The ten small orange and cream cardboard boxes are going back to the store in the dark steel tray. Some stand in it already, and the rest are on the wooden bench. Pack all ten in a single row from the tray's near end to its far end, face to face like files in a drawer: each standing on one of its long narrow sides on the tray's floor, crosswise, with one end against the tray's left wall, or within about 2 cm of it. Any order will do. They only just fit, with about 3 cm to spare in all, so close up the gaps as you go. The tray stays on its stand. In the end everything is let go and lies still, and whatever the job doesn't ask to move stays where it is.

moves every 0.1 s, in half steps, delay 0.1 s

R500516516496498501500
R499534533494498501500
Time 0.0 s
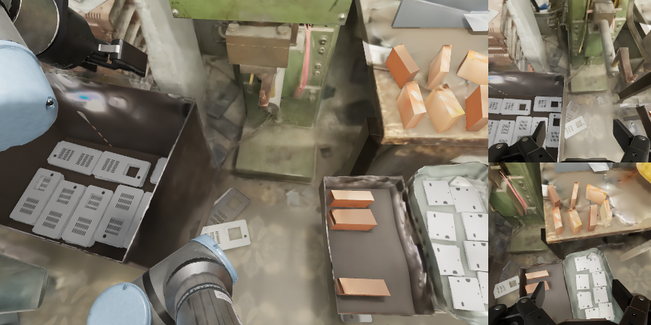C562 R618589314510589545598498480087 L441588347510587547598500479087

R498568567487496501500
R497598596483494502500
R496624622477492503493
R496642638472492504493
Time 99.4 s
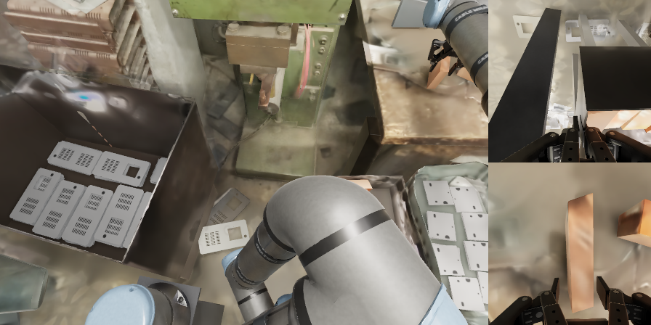C562 R647682427500600501592500461053 L564718252565576499502500600005

R500512498498500500460
R500508498
R500506498498500500461
R500504498498500500472
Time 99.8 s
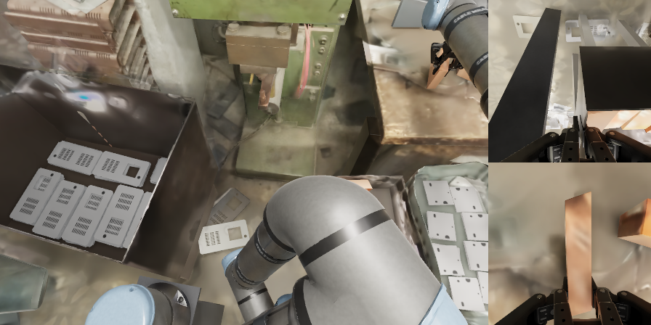C562 R647682427501600500592500462028 L564718252565576499502500600005

R500486498498500500472
R500468498498500500472
R500436500
R500410500
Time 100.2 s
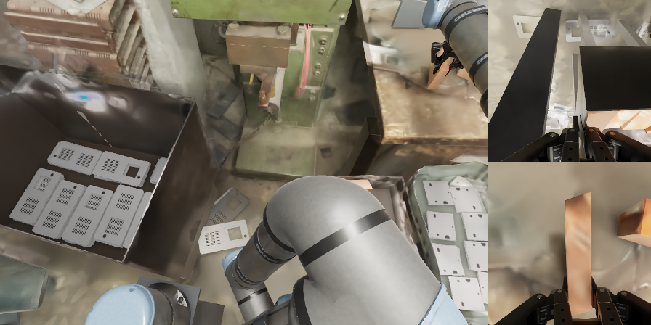C562 R647681426501600500592499462028 L564718252565576499502500600005

R500398500
R498398500
R498424500
R498448500
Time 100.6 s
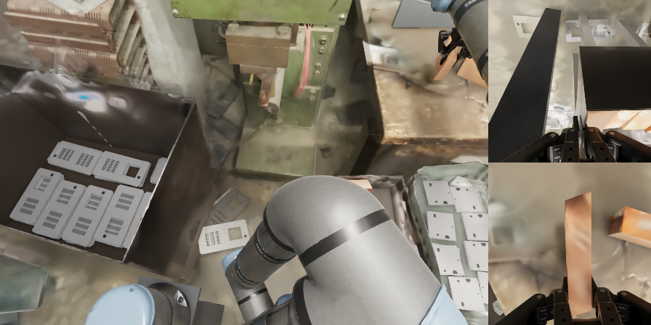C562 R647670426501600499592499462028 L564718252565576499502500600005

R500470500
R500484500
R500492500
hold
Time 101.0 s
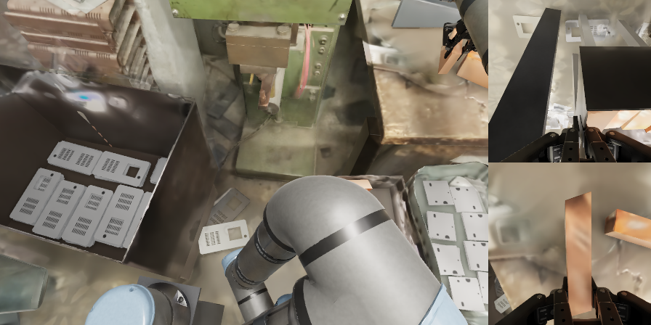C562 R647665426501600499592499462028 L564718252565576499502500600005

hold
R500506500
R500506500
R500506500
R500506500
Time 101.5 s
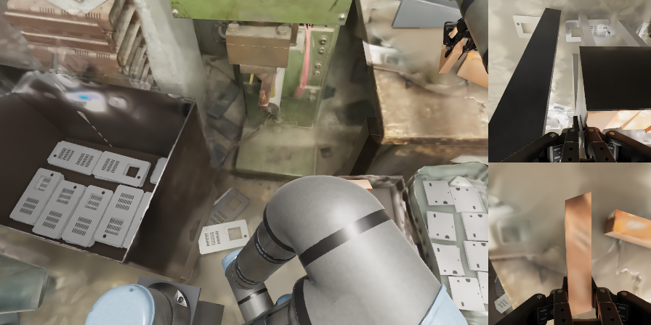C562 R647665426501600499592499462028 L564718252565576499502500600005

R500504500
hold
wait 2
R490496479502492502490
R482492461502484502490
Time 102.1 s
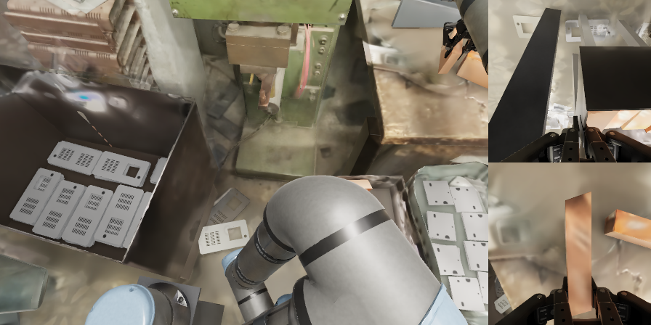C562 R647665426501600500592499462028 L564718252565576499502500600005

R461486418505466503490
R444480381507450506490
R429486345511436506490
R421492319511424506490
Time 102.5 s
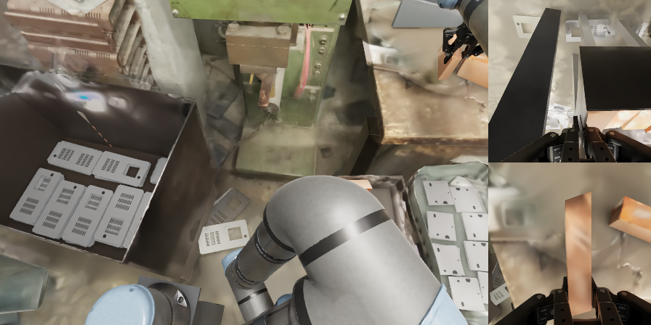C562 R643664418499600501596501473028 L564718252565576499502500600005

R416498304513418507490
R413504297513414507490
R412506292513412507490
R410508292512410509490
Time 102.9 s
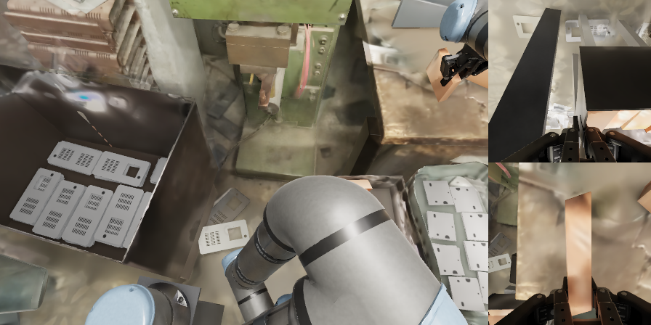C562 R634664396495600505600504506028 L564718252565576499502500600005

R410508292512410509490
R410508292512410509490
R410510292514410509490
R410510292514410509490
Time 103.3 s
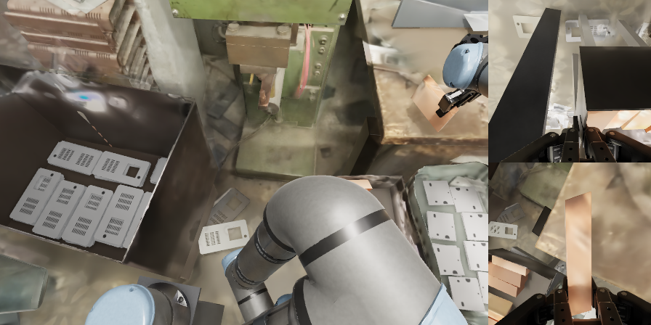C562 R623665371490599507590506542028 L564718252565576499502500600005

R410510292514410509490
R412510292515410507490
R413518297513410507490
R414526303513412507490
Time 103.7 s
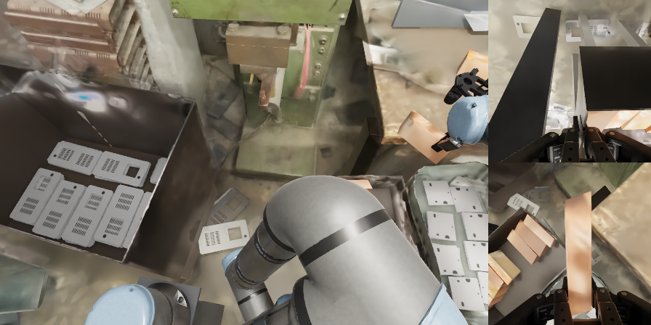C562 R613666346483598507568506573028 L564718252565576499502500600005

R420548323511418506490
R424568342511426506490
R434588373509436506490
R443602397509446506490
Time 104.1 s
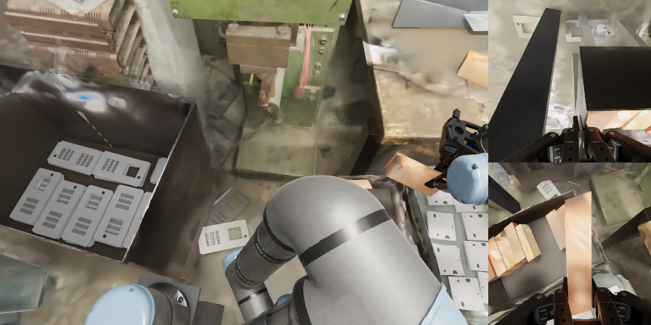C562 R603671324478598505539503592028 L564718252565576499502500600005

R452610422507456506490
R458614440505462503490
R462616449503466503490
R465616455503470503490
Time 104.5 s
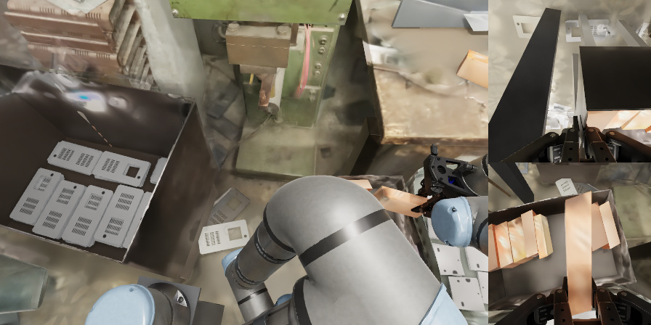C562 R597684314476597504519501598028 L564718252565576499502500600005

R468608460503472503490
R471600465503476503490
R477572474502482502490
R485548482502488502490
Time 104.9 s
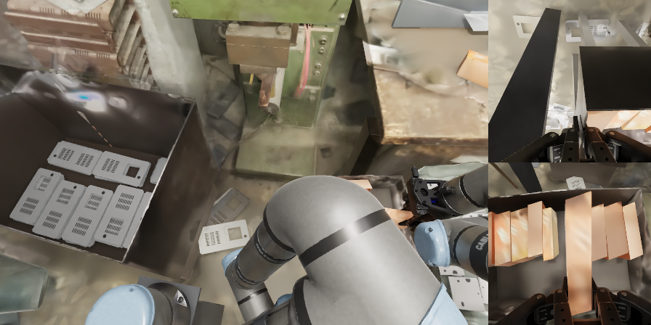C562 R593697309474597502508500600028 L564718252565576499502500600005

R490526490500494502490
R495514495
R497506497
R498504498
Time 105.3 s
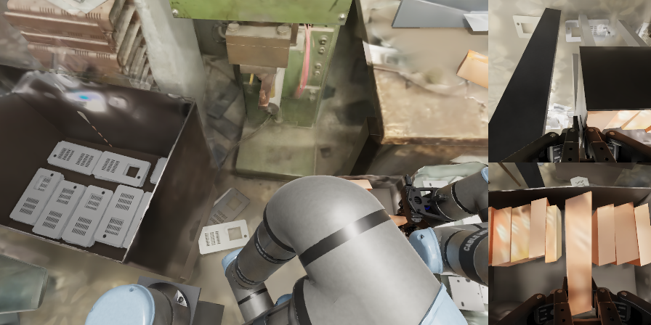C562 R591702308474596502504499600028 L564718252565576499502500600005

hold
hold
hold
hold
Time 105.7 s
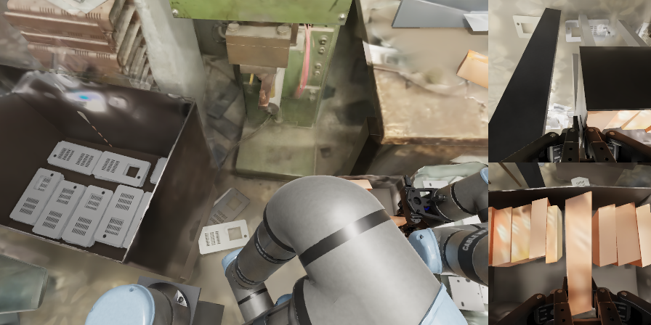C562 R591702307473596501504500600028 L564718252565576499502500600005

hold
R503506505500500490490
R504516509500500480490
R506536518499502465490
R509556523500502455490
R506580520498502461490
R503598515500502471490
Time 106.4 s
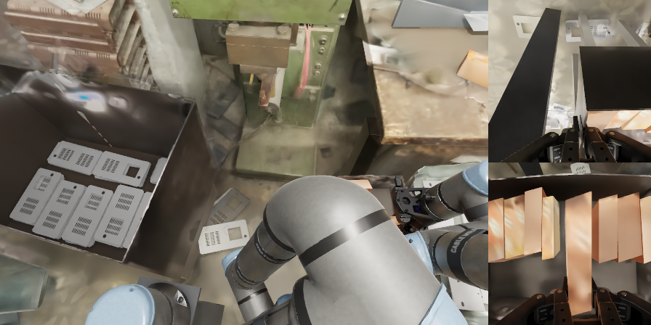C562 R592706309485599501504500600028 L564718252565576499502500600005

R500610510500500482490
R497618505500500490490
R497608505
R497598505
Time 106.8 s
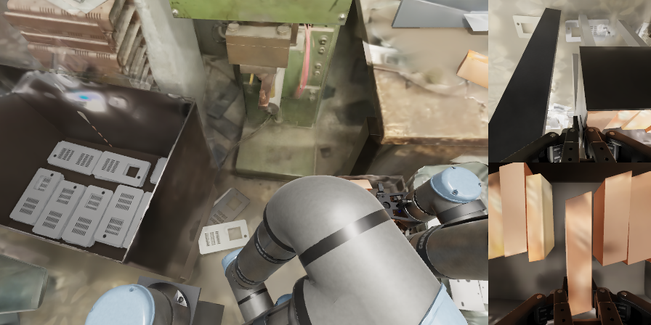C562 R592718310494600501504500600028 L564718252565576499502500600005

R498570518
R500546527
R501524533
R503510535
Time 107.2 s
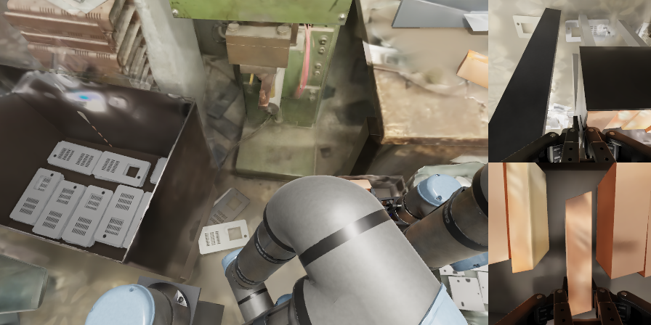C562 R592728312495600501504500600028 L564718252565576499502500600005

R503502533
R502498529
R502496527
R501494525
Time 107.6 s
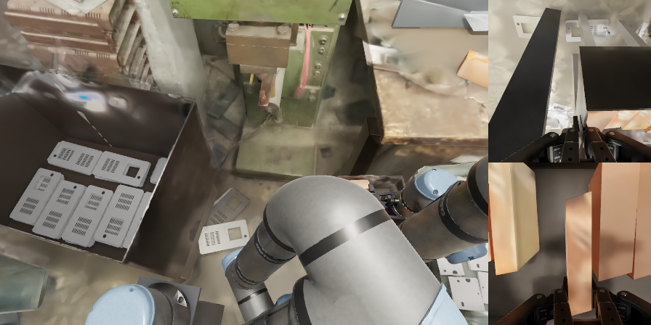C562 R592729316495600501504500600028 L564718252565576499502500600005

R502494521
R501494515
R500496510502498500517
R501498506502496500517
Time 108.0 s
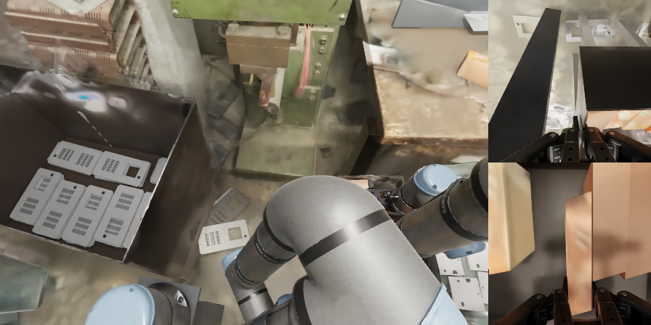C562 R592728318495600500504500600028 L564718252565576499502500600005

R513500505502496500517
R526500504502496500517
R545500502502498500514
R562502499
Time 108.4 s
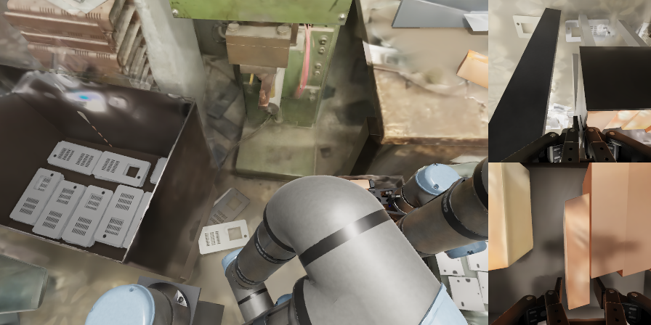C562 R593728318495600501503499600045 L564718252565576499502500600005

R568502498
R570502497
R555504494
R539504488
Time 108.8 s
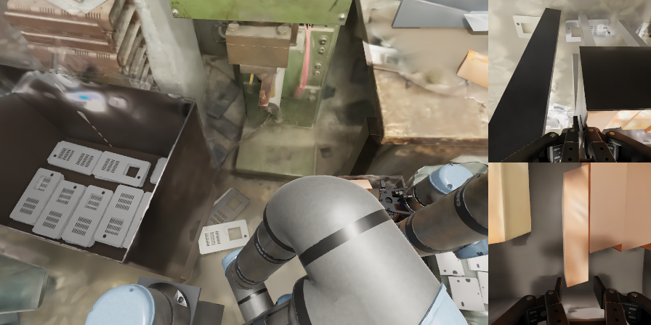C562 R601728318495600502502498600045 L564718252565576499502500600005

R523502487
R514502485
R508502481498504500485
R502502480498506500485
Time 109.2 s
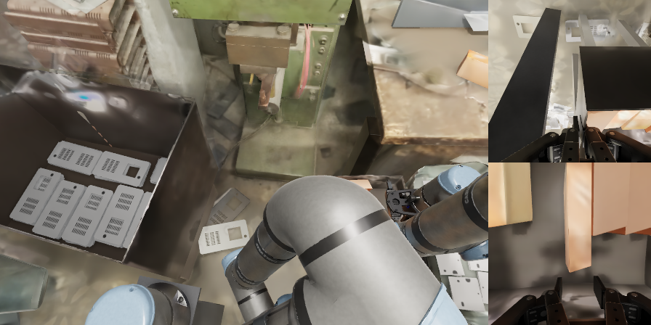C562 R604728317495600502502498600045 L564718252565576499502500600005

R497502485498512500470
R494500489498518500470
R487498493498524500466
R480496496498528500470
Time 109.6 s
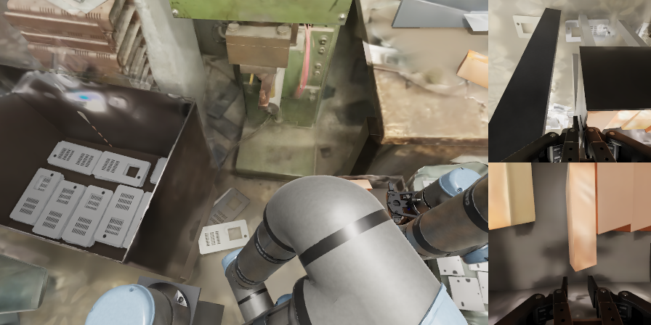C562 R604728315495600501507499600024 L564718252565576499502500600005

R476494499498524500482
R471494500500518500485
R469492499500510500500
R467492499
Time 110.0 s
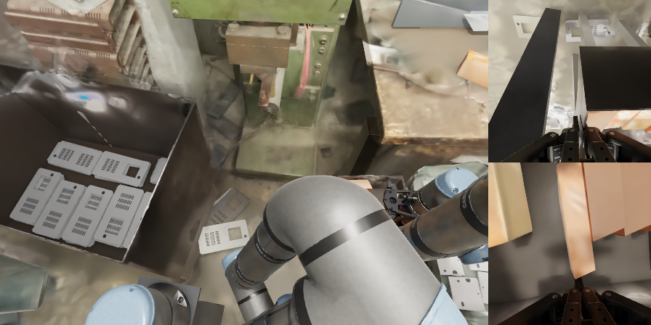C562 R602728315495600501517500599000 L564718252565576499502500600005

R466492499
R466492499
R466494499
R466494499
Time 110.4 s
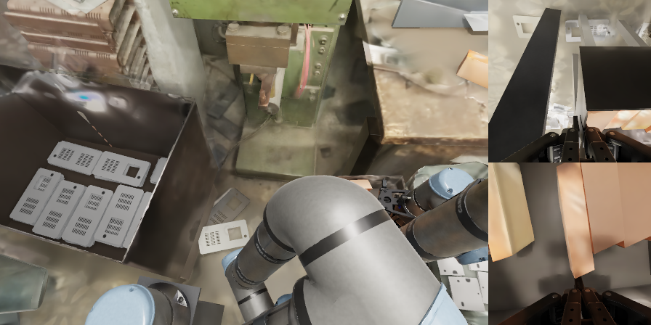C562 R598727315495600501518499598000 L564718252565576499502500600005

R465494501
R465494501
R465494501
R466494499
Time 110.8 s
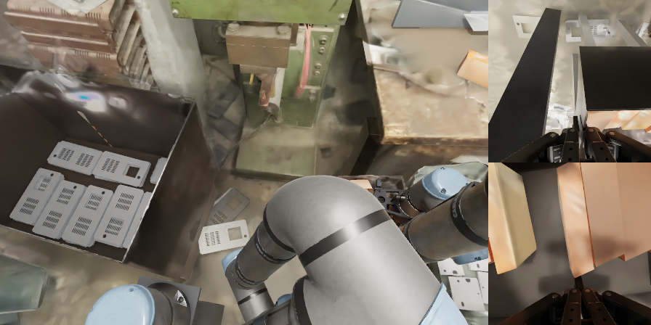C562 R594726315495600502518499598000 L564718252565576499502500600005

R466494499
R466494499
R474496498
R482498498
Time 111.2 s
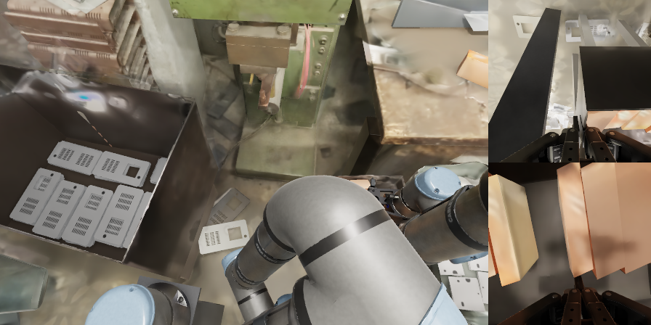C562 R590725316495600502518499598000 L564718252565576499502500600005

R490500498
R494500499
hold
hold
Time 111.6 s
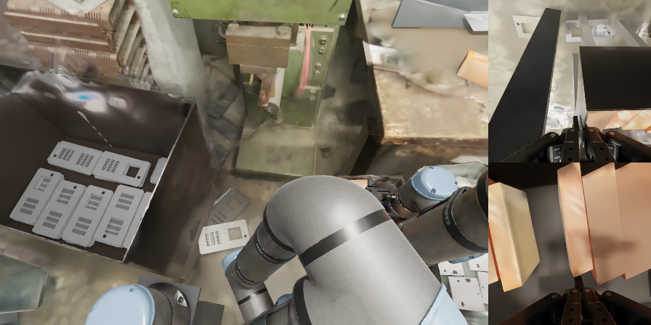C562 R588725316495600502518499598000 L564718252565576499502500600005

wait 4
R511480498
R523460499
R524410503500502500500
R525368509500504500500
R521330517500506500500
